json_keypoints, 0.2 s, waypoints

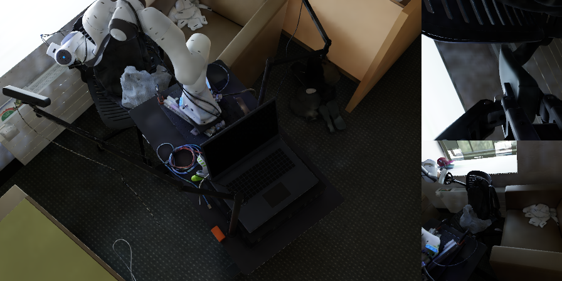R 597 414 67, 65 -13 -75, -72 19 -66, 24. Camera -975 583 1856, 37 -26 -90, -56 -83 1
{"arm": {"points": [518.7, 429.9, 156.9, 612.6, 409.8, 81.7, 580.8, 418.2, 52.5]}}

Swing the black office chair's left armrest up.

{"arm": {"points": [560.0, 416.5, 188.2, 626.6, 405.3, 88.5, 609.6, 409.3, 78.7]}}
